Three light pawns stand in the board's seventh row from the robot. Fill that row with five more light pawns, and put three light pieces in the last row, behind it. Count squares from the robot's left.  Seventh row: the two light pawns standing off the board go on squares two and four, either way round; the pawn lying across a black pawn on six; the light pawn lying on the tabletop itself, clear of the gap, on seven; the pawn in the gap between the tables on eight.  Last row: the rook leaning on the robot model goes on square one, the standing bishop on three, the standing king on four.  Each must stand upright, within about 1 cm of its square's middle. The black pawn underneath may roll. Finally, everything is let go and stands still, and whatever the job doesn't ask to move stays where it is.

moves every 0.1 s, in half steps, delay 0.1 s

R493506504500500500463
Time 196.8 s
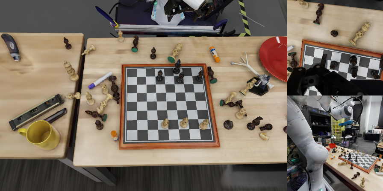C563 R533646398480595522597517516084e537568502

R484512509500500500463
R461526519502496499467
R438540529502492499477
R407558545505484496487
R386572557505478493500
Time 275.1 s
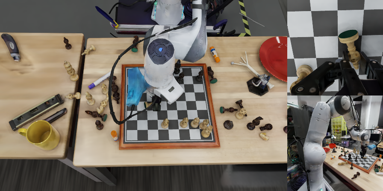C563 R514704344501600502502498600021e529580445

R508508488499504496490
R507508489
R504506489
R502504493
R500504494
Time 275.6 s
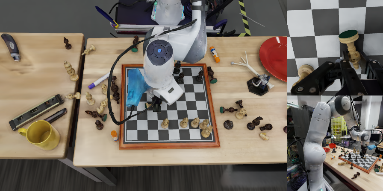C563 R515705343503600501504499600021e529580444

hold
hold
hold
hold
hold
R501502502502498499514
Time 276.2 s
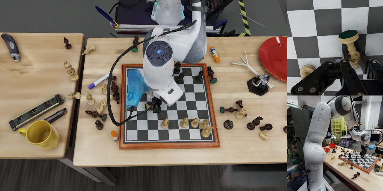C563 R515705342503600501504499600021e529580443

R501502502502498499514
R501502502502498499514
R501500502500498500506
hold
hold
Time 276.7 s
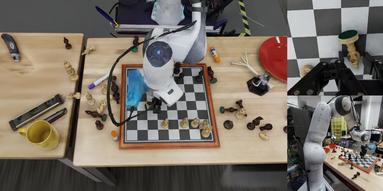C563 R515705342504600501504499600035e529581443

hold
hold
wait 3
R500490503
R498480501
R500462503499498508500
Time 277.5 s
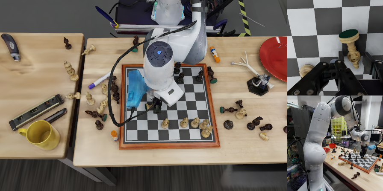C563 R515705342504600501503499600035e529580443

R500442503496494517500
R504438507491488536500
R503440513488484554500
R511450519486482567500
R517460523483480572500
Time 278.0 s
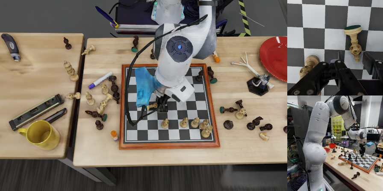C563 R516700340490600499495501600035e532579446

R517466523483480570500
R512468521485482565500
R506468519487486558500
R499466517489490552500
R496464514489494543500
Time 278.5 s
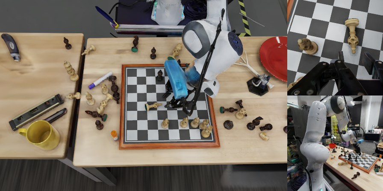C563 R523697343448584487477501597035e540577449

R496466511491496536500
R490476506492498528500
R484486503491500521500
R477496498493502514500
R472500498492504509500
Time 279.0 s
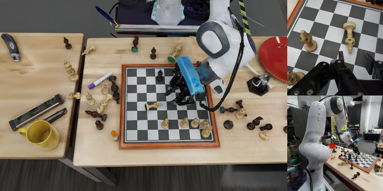C563 R524695344435574483472498596035e543577449

R476496497492504506500
R481490496492504506500
R485486494491502505500
R488484495491502505500
R488484495491502505500
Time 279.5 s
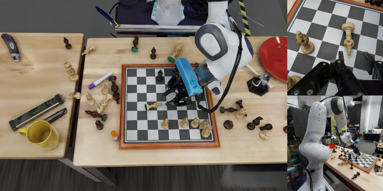C563 R522697344433573483473497596035e543578448

R488484495491502505500
R490486498493502504500
R493490501
R497492503
R498492504
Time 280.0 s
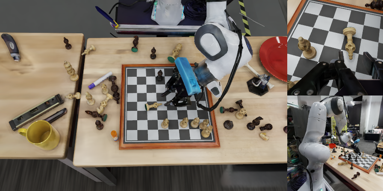C563 R521696343432571481474500596035e543577448

R500494506
R500496506
R500498506
R501500504
hold
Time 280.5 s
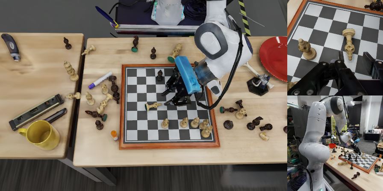C563 R521695344432571481474501596035e543577449

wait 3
R495506497
R488514495
R475524492
R470534489
R470540486500498497500
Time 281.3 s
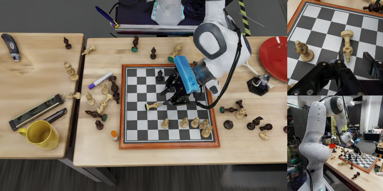C563 R519695344431570481474500596035e543577449

R477540482
R482538481
R486534483
R487532482
R489532481
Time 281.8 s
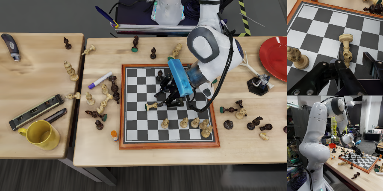C563 R514699344431570482473499596035e542578447

R489530481
R490528479
R490528479
R493524480
R496522480
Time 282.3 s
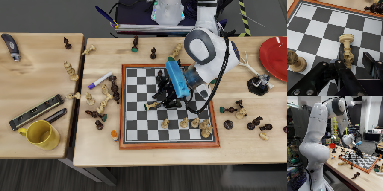C563 R513701344431570482473499596035e542579445

R499518480
R499516480
R499514483
R498510486
R501506492
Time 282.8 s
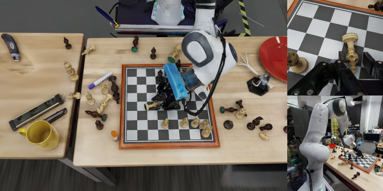C563 R512703342432571481473500596035e541580444

R502502496
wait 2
R503498503
R503498503
R503498503
R500498503
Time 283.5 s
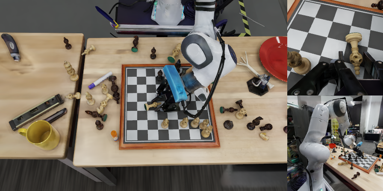C563 R512704341432571481473500596035e541581443

R500498503
R498498504
R498498504
R498498504
R500498503
R500498503
R500498503
R500498503
R500498503
R500498503
R500498503
R497498505
R494498508
R494498508
R495498507
R498498504
hold
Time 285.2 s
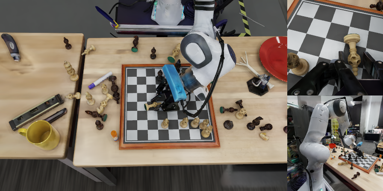C563 R511704342432571481473500596035e541580443

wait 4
R500502500
R500504500
hold
hold
R500502497500500500465
R500502497500500500465
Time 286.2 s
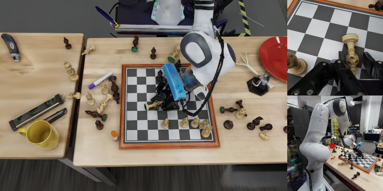C563 R511704342432571481473500596033e541580443

R500502497500500500469
R500502497500500500479
R500502497500500500480
R500502497500500500480
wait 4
R500492497
R500480497
R501456489499500496490
R499432483498502491490
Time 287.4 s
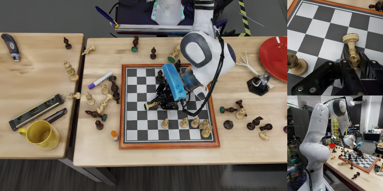C563 R511704342432571481473500596021e541580443

R498430479491506471490
R496438477486510452490
R493452480483514436490
R493462485481516427490
R497472490482518423490
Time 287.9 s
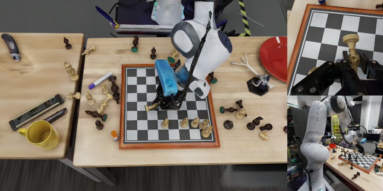C563 R512693336450583477482516597021e537576449

R502476493483520420490
R509476492485520421490
R511476491485520421490
R512476487488520421490
R511474483490520422490
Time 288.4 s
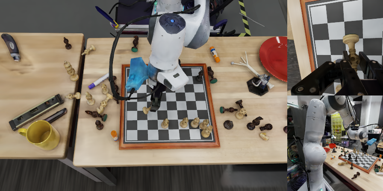C563 R511690333493596472512528595021e531575453

R512472480494518421490
R515470474497516419490
R517472467498514418490
R515474461500512419490
R515476459499510425490
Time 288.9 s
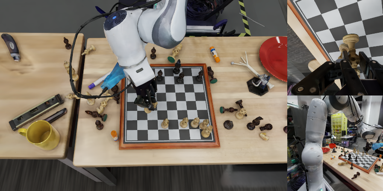C563 R511685332535588468540517590021e525576452

R512476456500508432490
R512474453501504442490
R512472453499502449490
R511482448497500463490
R510494450497500474490
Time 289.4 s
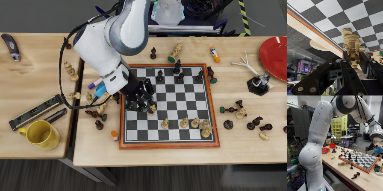C563 R510683328562571467550497587021e516581446

R512502458497500484490
R513506468497498487490
R513500478497498490490
R511492483497498490490
R510488484495500491490
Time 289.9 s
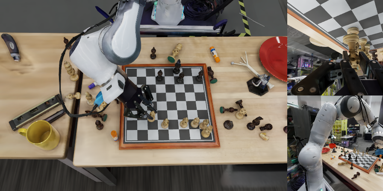C563 R511686324566568467550494586021e513585442

R510484487495500491490
R510484487495498491490
R509486489495498491490
R508488491496498493490
R503494495
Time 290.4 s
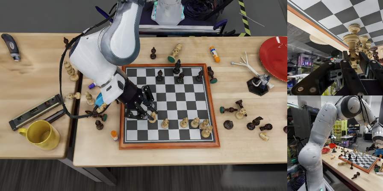C563 R511684323567566466550494586021e512586441

R502498496
hold
hold
hold
hold
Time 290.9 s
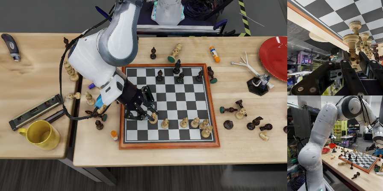C563 R512684322569564466550493587021e512587441

hold
hold
R500510503
R500518503
R500536503499500498490
R500546503
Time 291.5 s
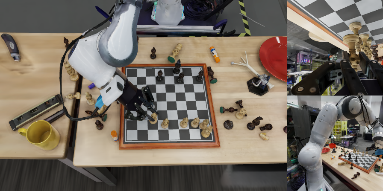C563 R512685322569564466549494587021e511587440

R498550501497502500490
R498544501
R497538500
R497530500
R497526500
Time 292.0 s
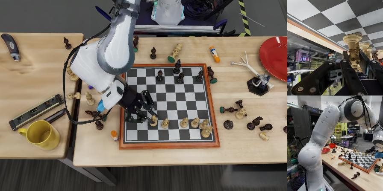C563 R512692322571562466548494587021e510590438

R497526500
R497524500
R497524500
R497524500
R497518500
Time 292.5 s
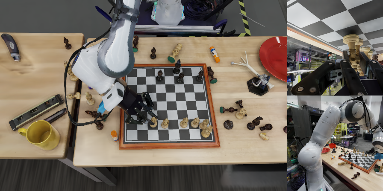C563 R512695322571562466548494587021e509591437

R497514500
R497510500
R496508501
R498506501
R500504503
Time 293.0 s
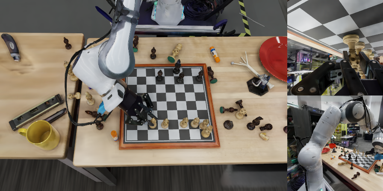C563 R512697322570563465549494587021e509592436

R501502504
R500502506
R500502506
R500502506
R500502506
